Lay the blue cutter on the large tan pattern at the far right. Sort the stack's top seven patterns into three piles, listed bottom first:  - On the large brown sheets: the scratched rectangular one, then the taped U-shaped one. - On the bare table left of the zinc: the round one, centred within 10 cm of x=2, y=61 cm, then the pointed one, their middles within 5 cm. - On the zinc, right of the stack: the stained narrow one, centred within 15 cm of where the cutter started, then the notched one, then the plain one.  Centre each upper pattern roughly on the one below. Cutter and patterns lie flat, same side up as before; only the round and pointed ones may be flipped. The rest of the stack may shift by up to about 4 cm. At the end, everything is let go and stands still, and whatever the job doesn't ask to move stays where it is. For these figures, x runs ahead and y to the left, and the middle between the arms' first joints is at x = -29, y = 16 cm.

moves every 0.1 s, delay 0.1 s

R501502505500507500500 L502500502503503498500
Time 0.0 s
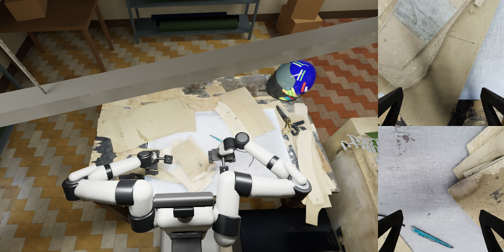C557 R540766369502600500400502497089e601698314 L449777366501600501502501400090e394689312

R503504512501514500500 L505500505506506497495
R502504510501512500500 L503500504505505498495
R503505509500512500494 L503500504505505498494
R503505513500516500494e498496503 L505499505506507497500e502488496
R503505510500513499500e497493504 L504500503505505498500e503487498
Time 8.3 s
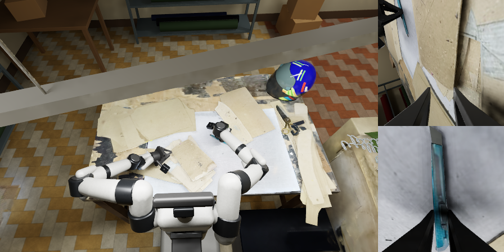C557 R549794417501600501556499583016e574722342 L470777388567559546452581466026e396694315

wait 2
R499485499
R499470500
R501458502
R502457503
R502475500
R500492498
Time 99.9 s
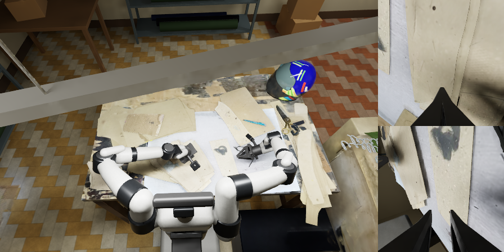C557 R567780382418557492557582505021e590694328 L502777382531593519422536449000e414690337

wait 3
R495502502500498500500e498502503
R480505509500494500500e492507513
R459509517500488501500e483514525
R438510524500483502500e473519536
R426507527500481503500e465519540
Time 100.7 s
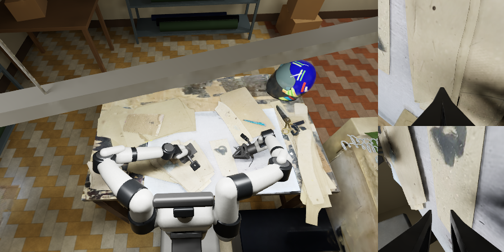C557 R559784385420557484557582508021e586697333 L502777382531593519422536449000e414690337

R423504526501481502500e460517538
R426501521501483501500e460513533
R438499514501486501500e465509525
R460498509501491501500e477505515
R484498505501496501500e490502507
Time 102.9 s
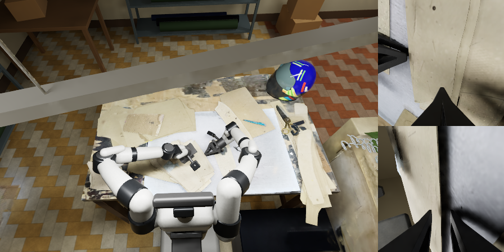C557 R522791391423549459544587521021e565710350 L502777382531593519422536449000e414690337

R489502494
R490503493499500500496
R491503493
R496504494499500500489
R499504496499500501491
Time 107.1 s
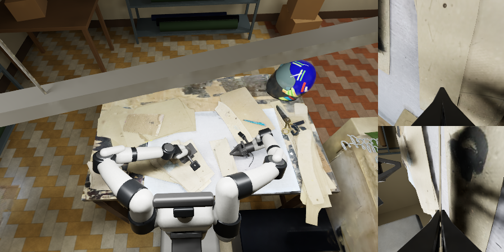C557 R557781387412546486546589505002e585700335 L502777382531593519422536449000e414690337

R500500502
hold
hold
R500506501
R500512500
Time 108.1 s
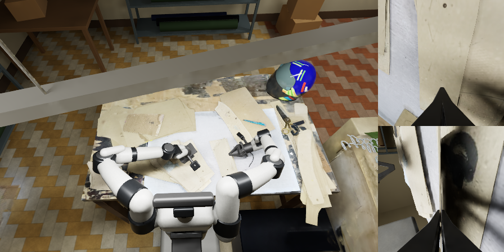C557 R556785389413547486547588507002e583703337 L502777382531593519422536449000e414690337

R505517498500500493499
R505518497500500492514
R503517495500499491506
R500511494499500495509
R495501497499500499505
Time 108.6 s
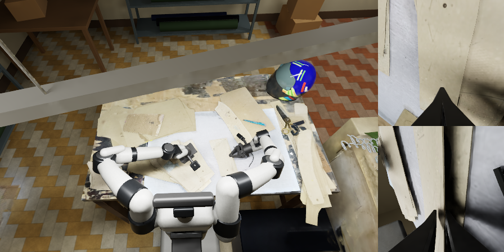C557 R558791389419557487556582509010e583704337 L502777382531593519422536449000e414690337

R502499498499500499512
R506499498499500499508
R511498499499500500505
R514499499
R516497500
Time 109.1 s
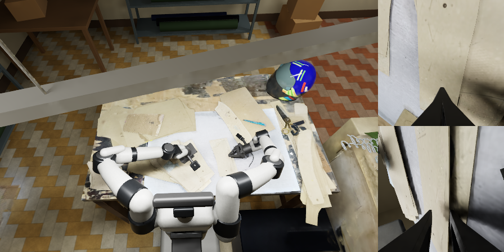C557 R559791389419557486556582508021e583703337 L502777382531593519422536449000e414690337

R512493502
R511485503
R512479502
R502476499
R494476495
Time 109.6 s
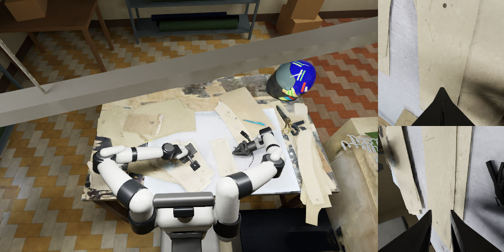C557 R564784390418556487556583509021e583701337 L502777382531593519422536449000e414690337

R491486497
R498494499
R502500498
R502501497
R502502497
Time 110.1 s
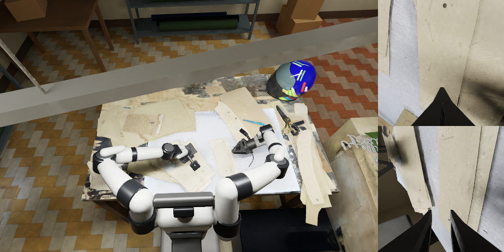C557 R561779390419557486556582510021e585696334 L502777382531593519422536449000e414690337

R502502497
R502501497
R501501498
hold
hold
hold
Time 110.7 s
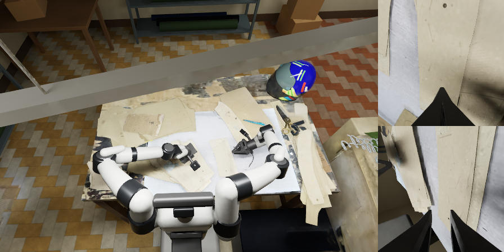C557 R561779389419557486556582509021e584697335 L502777382531593519422536449000e414690337

R496501503e498502503
R484504513501497499500e490507512
R467507525501493499500e478513524
R445508535502489500500e465519535
R428507537502488502500e455520539
R421506532501489503500e449518537
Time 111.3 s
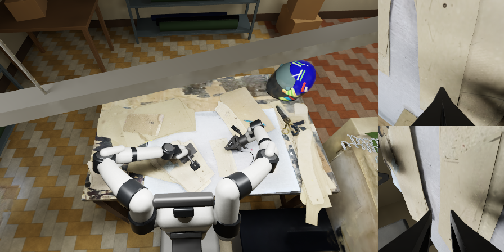C557 R549783398422559480557581514021e576701343 L502777382531593519422536449000e414690337

R420504525499490503500e447515532
R425502516499491502500e449511526
R437500509499492502500e458506518
R459500503499495501500e472504510
R482499502e488501504
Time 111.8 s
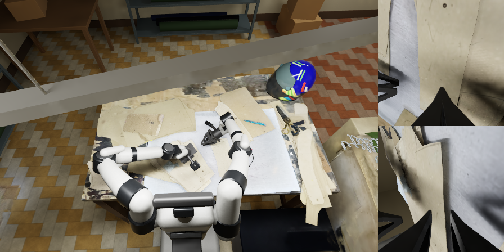C557 R513784406424556467552583522021e554707355 L502777382531593519422536449000e414690337

hold
R502499501
hold
hold
hold
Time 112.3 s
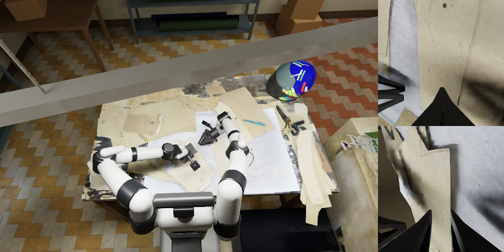C557 R513785406424556468552583521021e551708356 L502777382531593519422536449000e414690337

hold
R497505500499500502500
R495510499499500504500
R491515496498499505500
R488516496498499505500
R488513496499499505500
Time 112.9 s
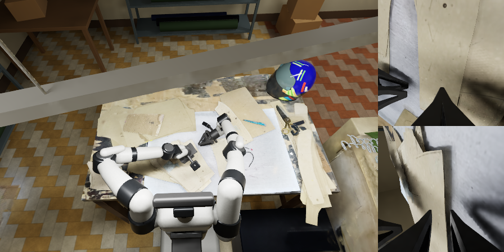C557 R512789406421552467549585518021e548710357 L502777382531593519422536449000e414690337

R488511496499499504500
R490507496
R490504495e505507497
R489502496e508507496
R491502496
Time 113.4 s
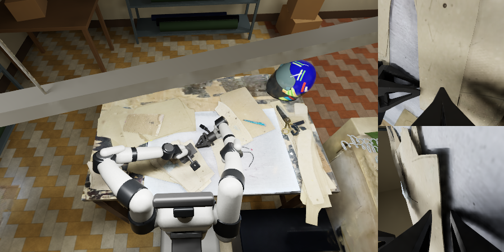C557 R507791405420549466545587518021e546714357 L502777382531593519422536449000e414690337

R493503495500500500496
R493503495
R495503497500499500488
R500504499500499501491
R501503500500499501494
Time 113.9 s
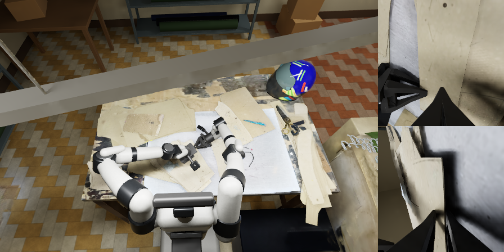C557 R504792403419549466545587518011e548715356 L502777382531593519422536449000e414690337

R501504500500500500495
R501503499500500499491
R501503499500499499491
R501501499501499499492
R502501498e506502498
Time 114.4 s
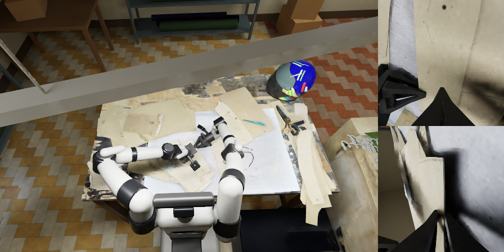C557 R504791404418547466543588517008e548715356 L502777382531593519422536449000e414690337

R503498498500499499492
R503494498498500501493
R500488497498500502494
R499485497499499502495
R500476498499499502500
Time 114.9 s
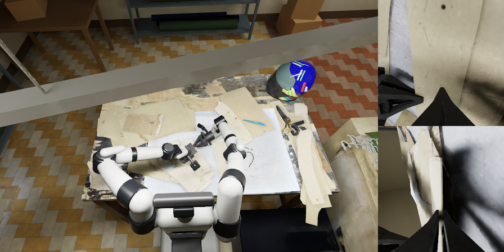C557 R503786403417543465540590516004e550714356 L502777382531593519422536449000e414690337

R500468498498500504500
R502473500499500503500
R503482501500500502500
R500492499
R498497499
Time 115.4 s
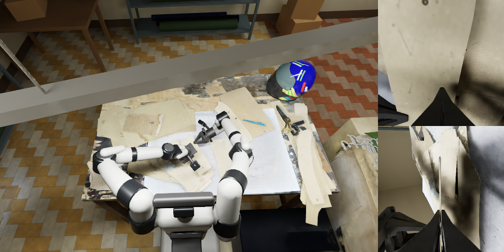C557 R504776403416540465537592515001e555710355 L502777382531593519422536449000e414690337

hold
hold
hold
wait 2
R513503500500502500499e507499497
R548509502499510498499e523497490
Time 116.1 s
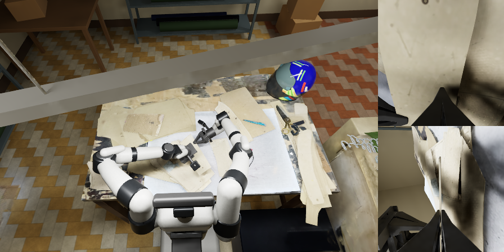C557 R504775403415539464536592514001e557709354 L502777382531593519422536449000e414690337

R592514504500519496499e541493481
R623516500501525494499e550490474
R620513493501524493499e546489472
R582505492501517495499e530491480
R535500497501507498499e512496491
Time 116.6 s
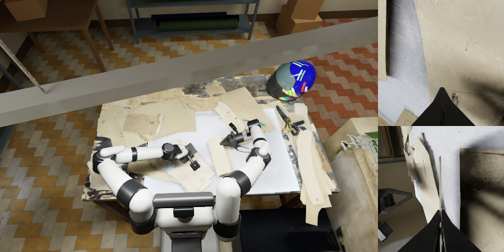C557 R552781403411546494546589500001e573706346 L502777382531593519422536449000e414690337

R503498501
R496499502
hold
hold
hold
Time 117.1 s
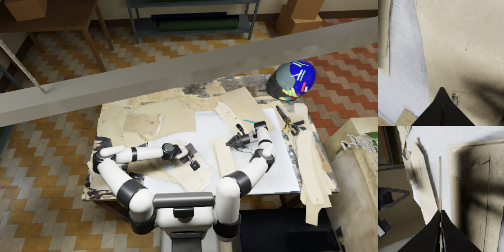C557 R552780403411545495545589501001e575705344 L502777382531593519422536449000e414690337

R500506501
R500512501
R499512500
R502513499500500497499
R505512501500500494499
R505509501500500495499
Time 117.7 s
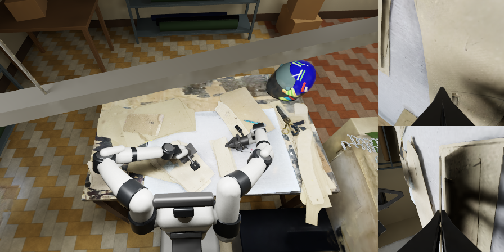C557 R552784403412546495546589501001e574708345 L502777382531593519422536449000e414690337

R504510500500500495499e502504498
R505515499500500493499e503505497
R504518496499500491514
R504518494498500491507
R502512492497500495510
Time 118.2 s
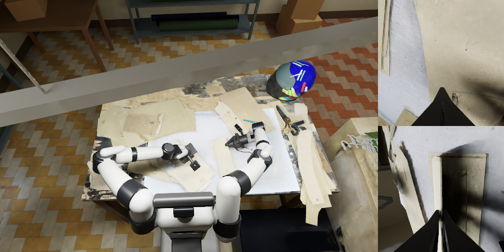C557 R553789405417555496555583504007e574708345 L502777382531593519422536449000e414690337

R498500498499501499505
R502497500500501499511
R506497499499500499508
R511497499499500500505
R514497500
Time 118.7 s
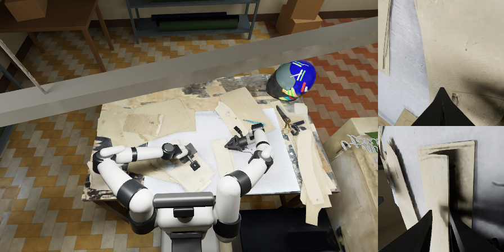C557 R554790403418557495557582503020e575709344 L502777382531593519422536449000e414690337

R513495501
R512492502
R512484503
R512478503
R502475500501500499479
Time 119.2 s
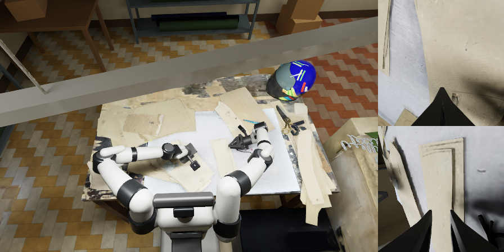C557 R559786403417556495556583502020e575707345 L502777382531593519422536449000e414690337

R493475497500501498479
R493484498500501499491
R501493500
R504499499
R503501498
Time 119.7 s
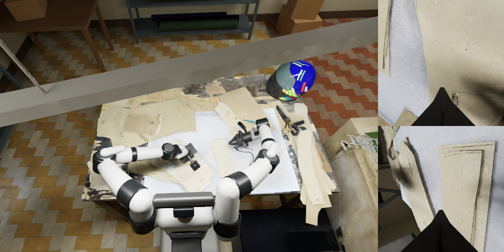C557 R557778404418557496557582504000e579701342 L502777382531593519422536449000e414690337

R503501498
R503501498
R502500499
hold
hold
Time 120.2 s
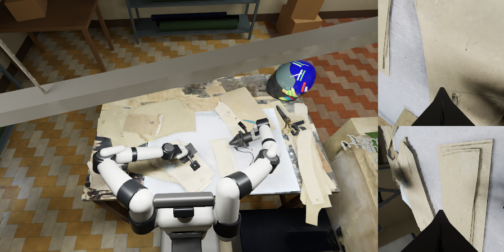C557 R557778403418557496557582503000e579701342 L502777382531593519422536449000e413690336

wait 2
L497502499501500499500e497500498
L487506496503498498500e490500492
L474510491505497495500e481498482
L464513483506495493500e474497472
L458511477508494491500e469496464
L458506469509493488500e469493457
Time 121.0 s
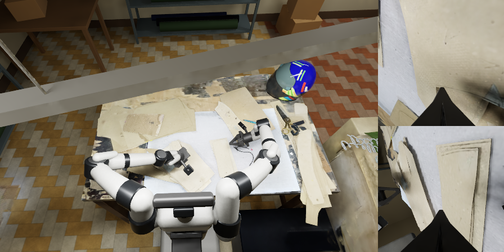C557 R557778403418557496557582503000e579701342 L492780378537588528427547451000e407689328

L461498464509492486500e471490452
L467488463510491485500e476488449
L475479464511490485500e481486449
L481474468510490485500e487485453
L486472474509491487500e492486459
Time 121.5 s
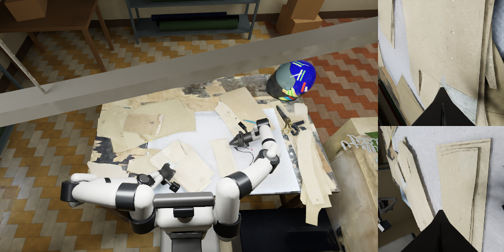C557 R557778403418557496557582503000e579701342 L477774357553568550451573453000e396683305

L490475483508492490500e496488468
L494484490505495494500e498493481
L497494497503497498500e500497492
L500498499
L501499498
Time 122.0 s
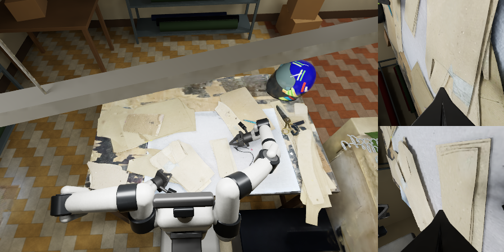C557 R557778403418557496557582503000e579701342 L474768353554559560460581456000e395680294

L502498499
L502498500
L502498500
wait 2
R496501501500499500500e498501502
R488504502500496497500e495501504
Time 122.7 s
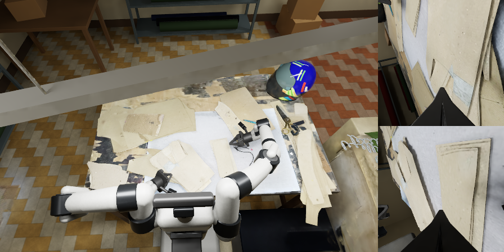C557 R558779403418558496558582503000e578701342 L474768353555558560461581457000e395680294

R474507504500493494500e490500508
R460508506501489491500e486500511
R446506508503485491500e482499514
R440505507504483489500e478498515
R438504504504482487500e476497516
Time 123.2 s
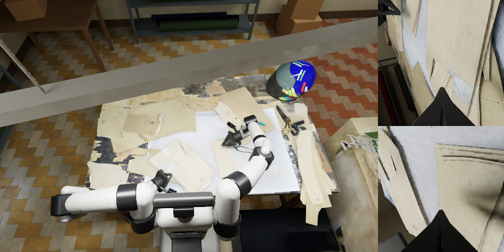C557 R544784404430570484569571514000e573701346 L475768353555558560461581457000e395680294

R438502502505480486500e474496515
R439499500507480486500e473495514
R442498497508480486500e474494512
R449496495508481487500e475493511
R455494495508483489500e477494509
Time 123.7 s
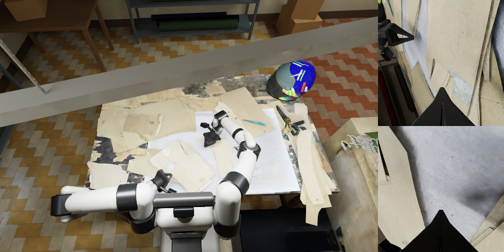C557 R516786402462589475575545548000e560700352 L475768353555558560461581457000e395680294

R463494495507486491500e480494507
R472494496506489493500e485496505
R482495497503493496500e490497503
R489497498501497499500e496499501
R495499499
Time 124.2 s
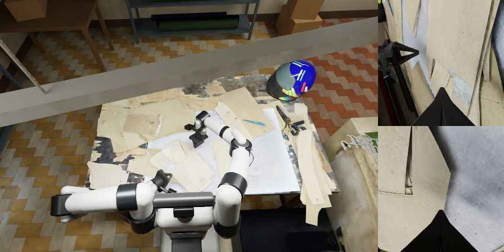C557 R505785400476595478571533563000e553698355 L475768353555558560461581457000e395680294

R498499499
R498498499
R498499499
R497499499
R498499499
R498499499
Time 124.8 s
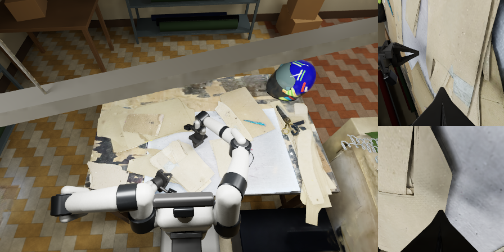C557 R505785400476595478571532563000e552698355 L475768353555558560461581457000e395680294

hold
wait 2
R499503500
R498506500
R497508499
R495508499
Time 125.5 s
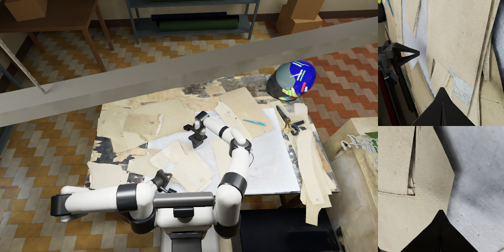C557 R504785400476595478571533563000e552698355 L475768353555558560461581457000e395680294

R496507500
R496507501
R497506502e494497501
R497505502e494496501
R497503502
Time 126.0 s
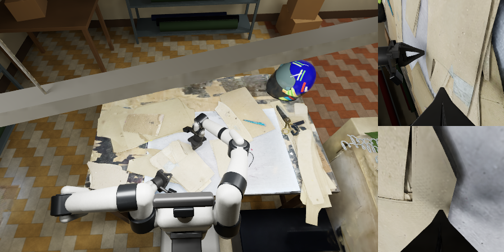C557 R504789399477595477571532563000e551700355 L475768353555558560461581457000e395680294

R496502503
R497504503
R498504503
R497505502
R497506501
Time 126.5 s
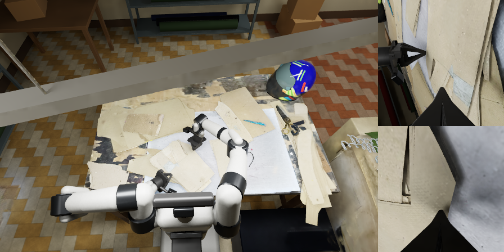C557 R503790399477595477571532563000e550700355 L475768353555558560461581457000e395680294

R498505502
R499505502
R499505502
R499506502
R500505502
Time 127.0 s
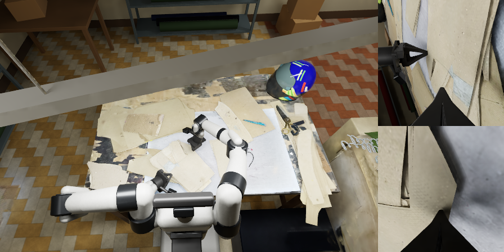C557 R503791399476594477571533562000e550700355 L475768353555558560461581457000e395680294

R500504502
R500504502e496497500
R500504502e496497500
R500502502
R498500501
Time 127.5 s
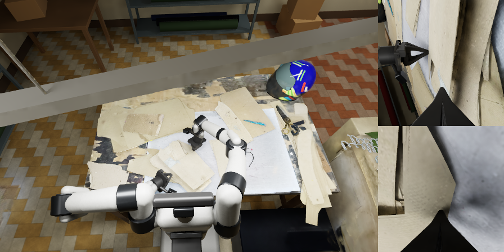C557 R503793400477595478571532563000e549700355 L475768353555558560461581457000e395680294

hold
R498500500
hold
hold
hold
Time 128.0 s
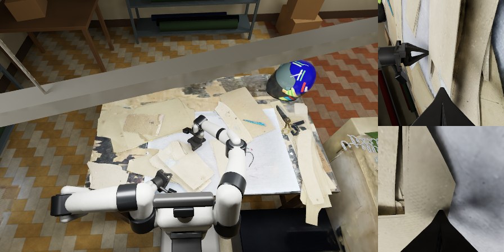C557 R503793400477595478571532563000e548700355 L475768353555558560461581457000e395681295

hold
L502505501500501499514
L505510503501501498509
L506514505502500498515
L505515507502500499506
L506515506502500498513
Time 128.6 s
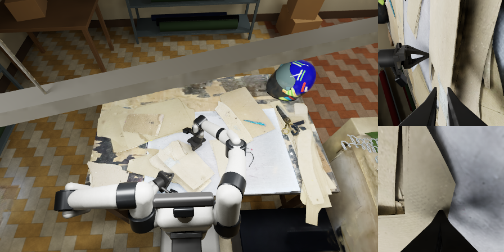C557 R503793400477595478571532563000e548700355 L477771353557555561463583459015e394685300

L505514507502500498509
L506514506502500498513
L505514506502500499509
L505511507501500499506e499518505
L506507507e498515502
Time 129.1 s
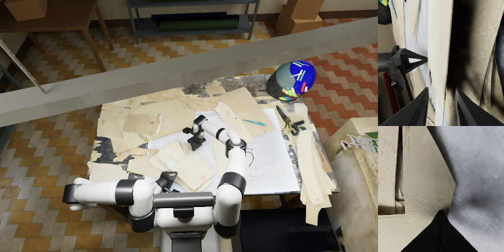C557 R503793400477595478571532563000e548700355 L480777357559551563466586462031e395694307

L505506506
L506505504
L506502509
L505503509
L505505507
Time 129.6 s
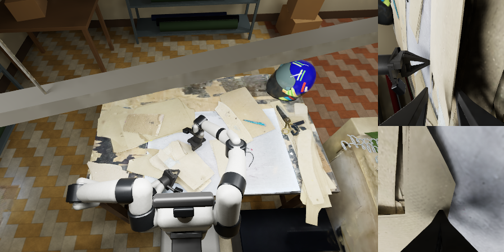C557 R503793400477595478571532563000e548700355 L483777359560550563467587463032e395698308

L504506508
L500506505500500502482
L496507501500500502482e497506495
L494507499500500501483e496504493
L494505497499500501495
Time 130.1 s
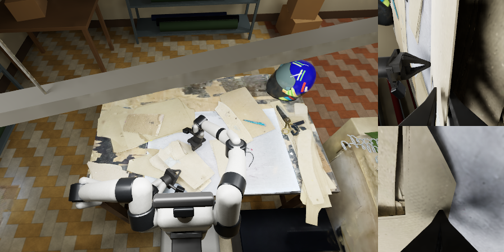C557 R503793400477595478571532563000e548700355 L484780361558550564466586463008e395701309

R502496501 L498501496499501500493
R503492502 L498500497499500500495
R507489505 L498502496
R511488507 L497503496497500501500
R513488508 L497503496497500501500
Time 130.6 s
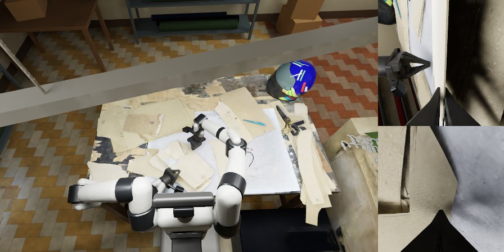C557 R502789401474594477570534563000e548698355 L484777361559548564467588465004e394701308

R514490508 L497503497497500502497
R515490509 L498504497498500501498
R516490509 L499504497
R516490509 L499502498499500500498
R516491508 L500502498499500499498
